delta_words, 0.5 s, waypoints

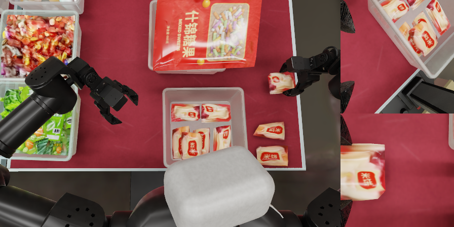R 453 1075 315, -30 95 -3, -6 1 100, 78. L -144 934 164, 38 87 -32, -65 1 -76, 73. Camera 1124, 0 99 17, 100 0 0

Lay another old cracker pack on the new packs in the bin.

R left 93 up 103 near 74 ccw 33 close 5 L right 0 open 1
